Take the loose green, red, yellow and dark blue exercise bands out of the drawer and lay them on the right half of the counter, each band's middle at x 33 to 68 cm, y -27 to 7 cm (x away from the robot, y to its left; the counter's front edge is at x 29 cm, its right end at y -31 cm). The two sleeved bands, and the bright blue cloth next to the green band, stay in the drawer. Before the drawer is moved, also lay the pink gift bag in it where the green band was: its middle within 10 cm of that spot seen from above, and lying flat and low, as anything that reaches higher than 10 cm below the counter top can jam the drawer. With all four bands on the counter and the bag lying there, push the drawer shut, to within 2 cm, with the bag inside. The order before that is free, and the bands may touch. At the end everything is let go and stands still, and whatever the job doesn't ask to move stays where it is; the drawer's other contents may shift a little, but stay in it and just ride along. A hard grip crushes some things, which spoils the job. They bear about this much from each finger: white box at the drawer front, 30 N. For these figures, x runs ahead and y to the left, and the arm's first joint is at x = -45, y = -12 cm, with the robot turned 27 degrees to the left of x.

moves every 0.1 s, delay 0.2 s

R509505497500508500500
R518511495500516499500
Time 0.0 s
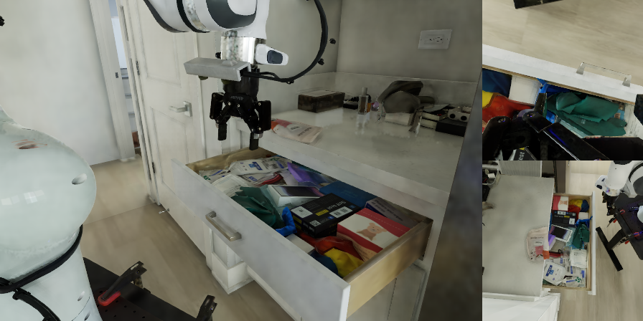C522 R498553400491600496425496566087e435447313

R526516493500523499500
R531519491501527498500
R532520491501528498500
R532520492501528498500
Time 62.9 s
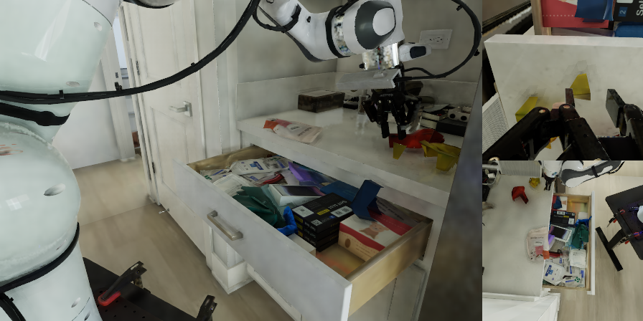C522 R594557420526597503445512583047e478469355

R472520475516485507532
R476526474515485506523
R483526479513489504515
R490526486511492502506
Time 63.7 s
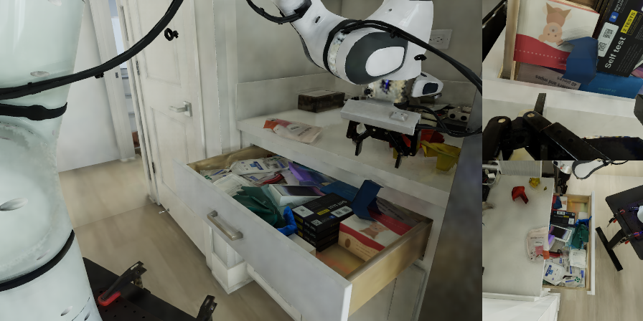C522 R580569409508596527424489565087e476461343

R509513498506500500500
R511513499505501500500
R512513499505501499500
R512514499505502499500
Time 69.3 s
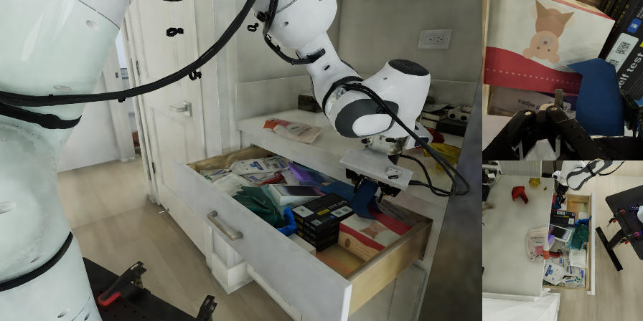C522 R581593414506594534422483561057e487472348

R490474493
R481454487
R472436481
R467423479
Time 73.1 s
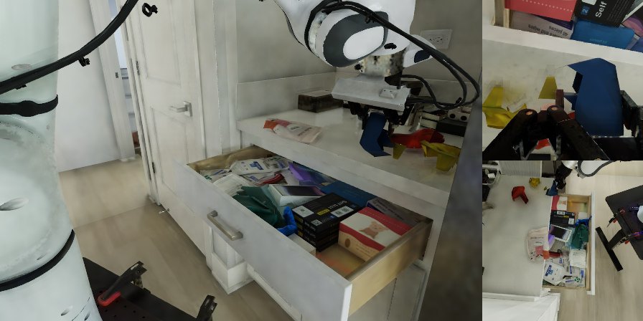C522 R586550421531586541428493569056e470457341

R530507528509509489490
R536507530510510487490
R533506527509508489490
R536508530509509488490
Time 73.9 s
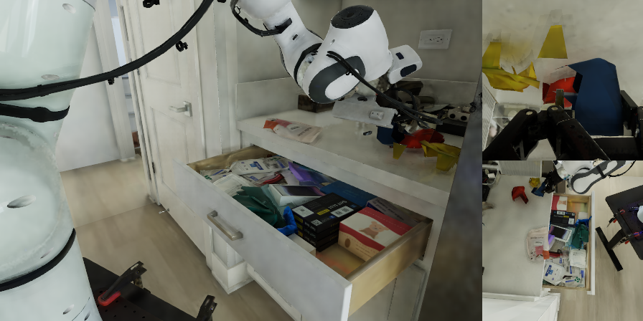C522 R600552434556569545438500578055e478466350

R531513520507507491490
R524517514506506494490
R518518509504504497490
R514517506504503498490
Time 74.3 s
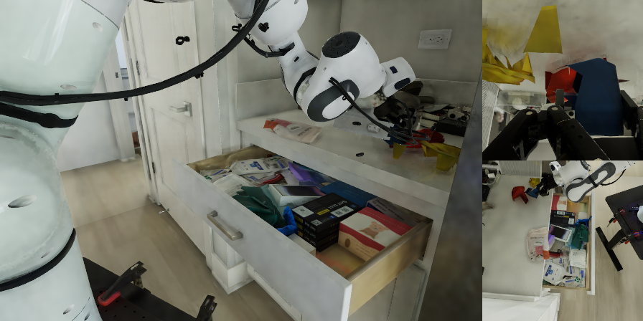C522 R606556439565561545442501581055e484473355

R512515503503503499490
R511512501503502499490
R509510500502502499490
R507510499
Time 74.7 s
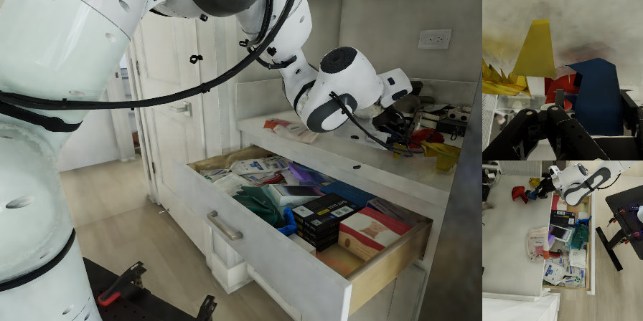C522 R607561440566560545443501582055e487477357

R506511499
R505512498
R505511498
R505511498
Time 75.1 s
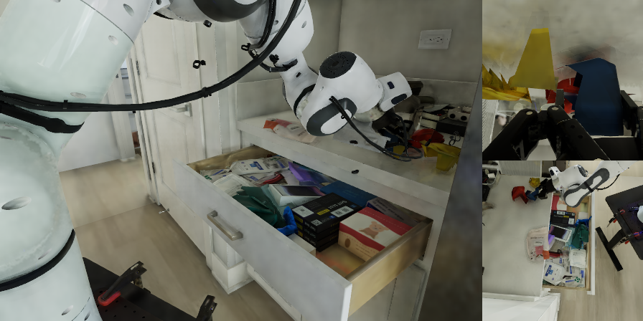C522 R608562440566559545444500583055e488478357

R505511498500500499529
R505511498500500499529
R505511498500500499529
R505509498500500499521
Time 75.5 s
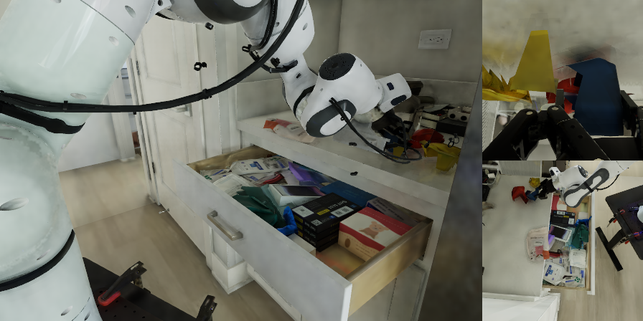C522 R608563440566559546444499583067e489479356

R505505499500500499513
R504501500
R503498501
R502497502
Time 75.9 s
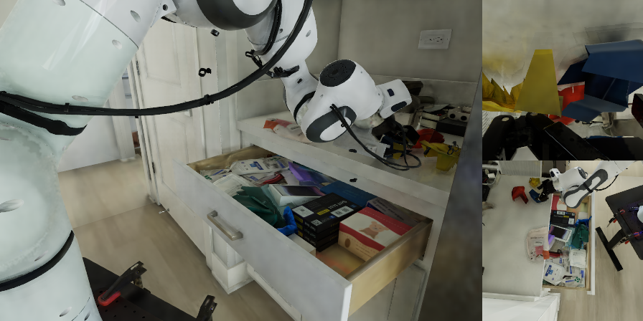C522 R608566439567559545444499583084e490480356

R501498502
hold
hold
hold
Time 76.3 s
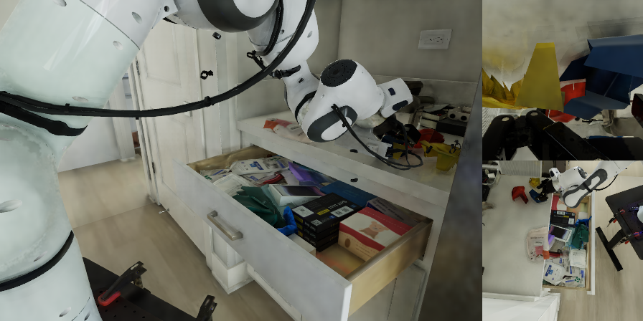C522 R609565440567558546444500583084e490480357

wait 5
R495477499497500505500
R490458499494500509500
R489455499495500509500
R479441500496503511500
R472442496496505514500
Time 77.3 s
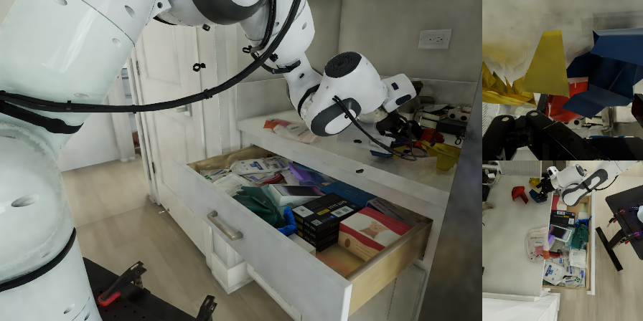C522 R609559440564563543442503582084e484477360

R462462493497513515500
R453479493499519514500
R457497491500518511500
R454511490501520511500
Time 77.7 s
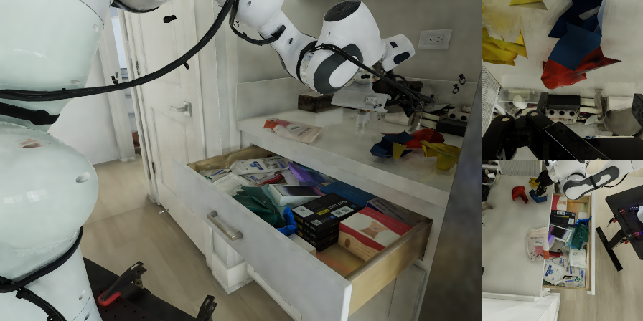C522 R602543443560571536447501585084e469470365

R454515486501522511500
R463513484501520510500
R460511487501521509500
R458512488501523510500
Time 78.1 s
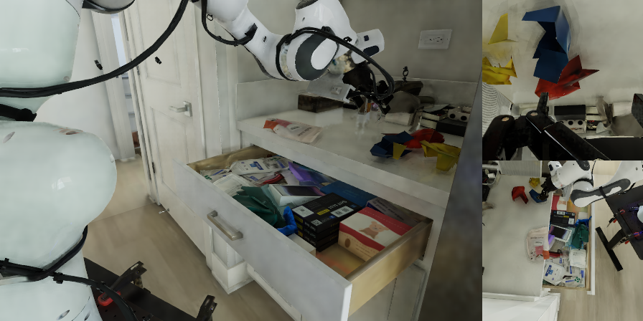C522 R587544445560576526464497593084e455467370

R465511487501520508500
R462511488501521508500
R460512487501523509500
R467511486500521508500
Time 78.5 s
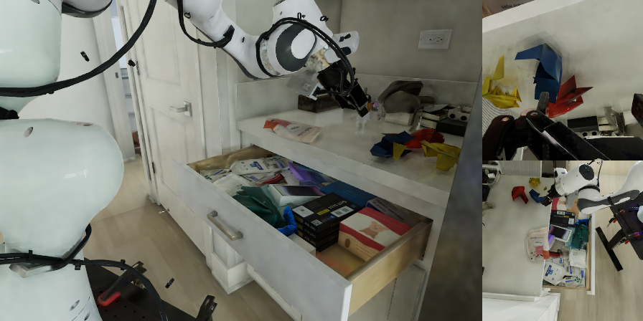C522 R577546447558579518478494597084e446467372

R464510488500522508500
R462511487500524508500
R468509486500522507500
R465509488500523507500
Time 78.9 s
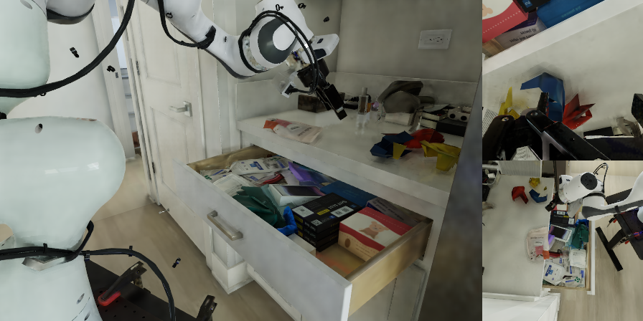C522 R565548447555583508496493600084e437468375

R462510489500524508500
R469508489500521507500
R468511492500522506500
R467515494500523507500
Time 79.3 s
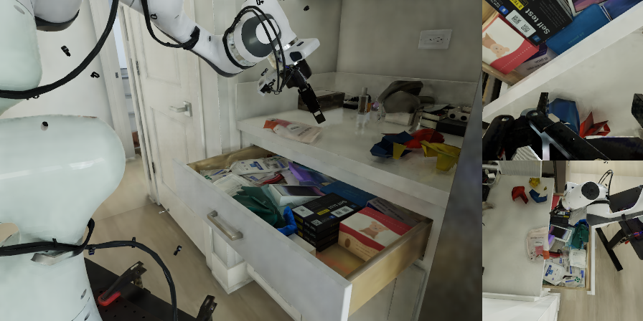C522 R554551448550587499514493599084e430470376

R471515494501522506500
R470520497501522505500
R469526499502522505500
R468531501502523505500
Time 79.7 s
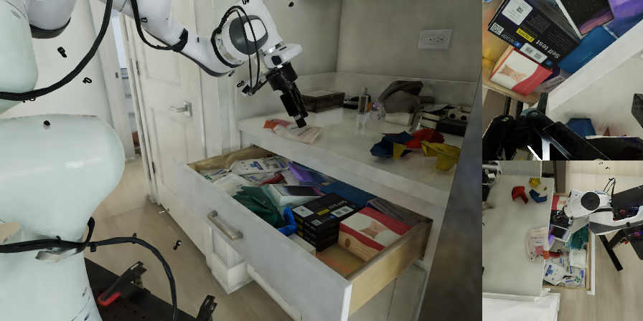C522 R544555449546588491530494595084e426473378

R466535504502523506500
R466537505502524506500
R467537506502524506500
R468536506502524505500
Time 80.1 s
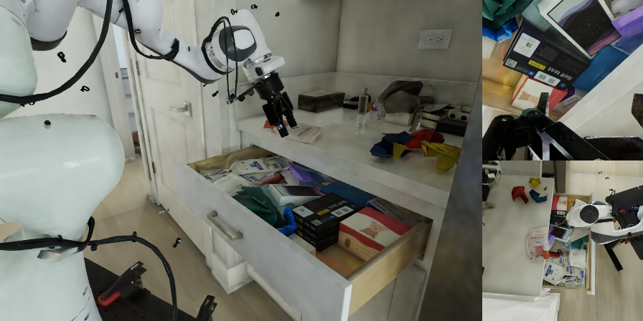C522 R534564451541590484547495588084e422477382

R468536507502523505500
R469536507502523505500
R469536507502524506500
R470536508502524506500
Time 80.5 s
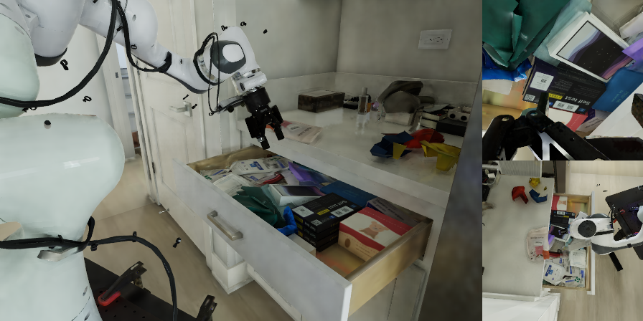C522 R523574455535591478562495579084e420483386

R472533508502523506500
R480524505502519505500
R483520504502517505500
R484517503502516505500
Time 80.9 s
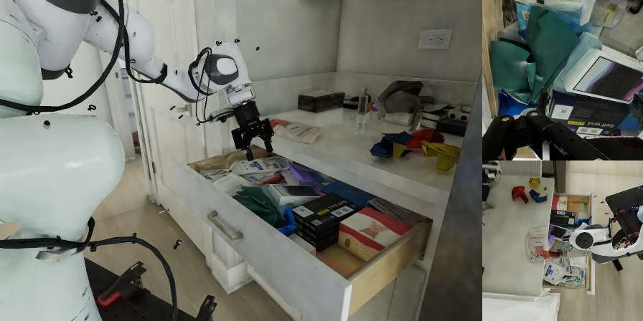C522 R514584458529592473574496567084e419489389

R484515503502515505500
R486513502502514505500
R487511502502513505500
R489509501502512505500
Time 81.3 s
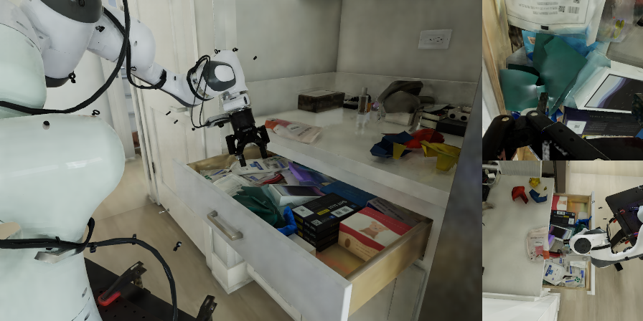C522 R510589459525593472580497560084e419492391

R491508500501511504500
R491507500501511504500
R491507500501510504500
R491507500501510504500
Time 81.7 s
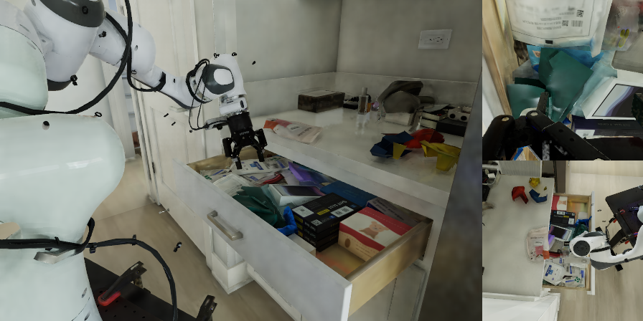C522 R507592460523593471583497556084e419494392

R493505499501509504500
R495503499502508504500
R497502498502508504500
R497501498502507504500
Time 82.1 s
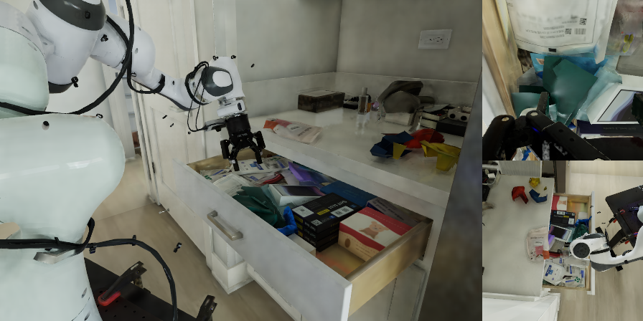C522 R506593461522593470584497554084e419494392

R497500498501507504500
R497500498501507504500
R498500498501506504500
R498499499501504503500
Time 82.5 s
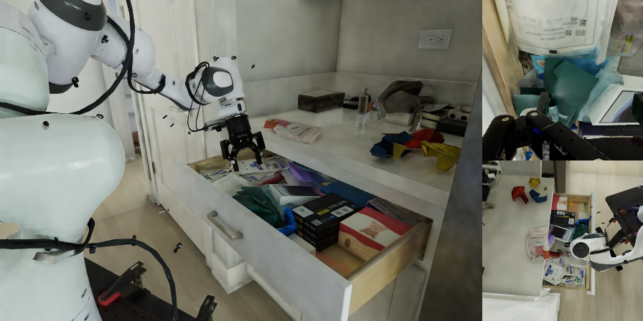C522 R506594460520593470586498551084e420495392

R497499499501502502500
R496498500
R495498500
R496498500
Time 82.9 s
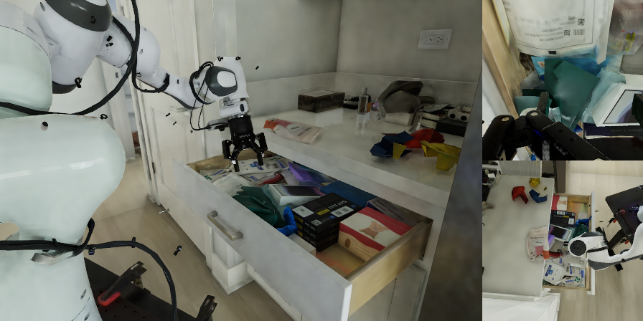C522 R506594460518594470587499549084e422495393

R498498499
R499499498
R500500497
R500501497
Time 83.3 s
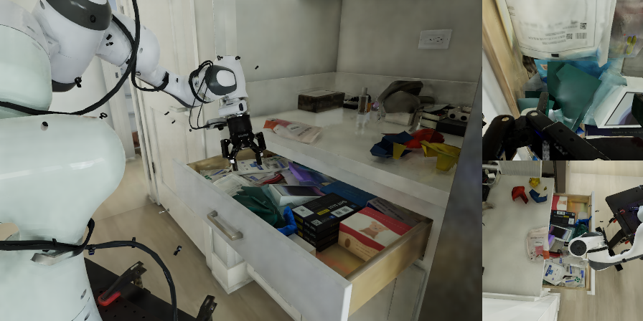C522 R505593461517594471587500548084e422494392

R501501497
R501501497
R501500497
hold
hold
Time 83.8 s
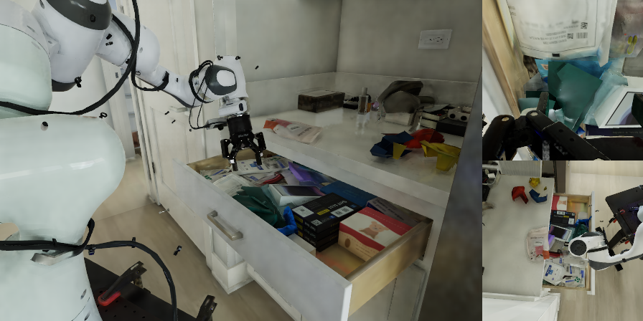C522 R505594460516594470588500548084e422494392

hold
hold
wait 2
R502499500
R503499500
